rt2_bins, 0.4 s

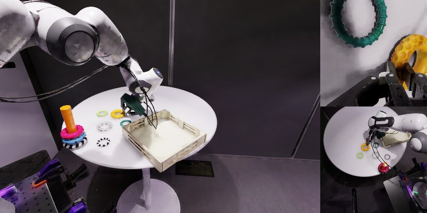R 609 270 22, -30 55 -78, -38 68 62, 17. Camera 180 -485 528, 61 63 -48, 72 -69 0

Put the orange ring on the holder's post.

0 116 126 190 128 129 148 254
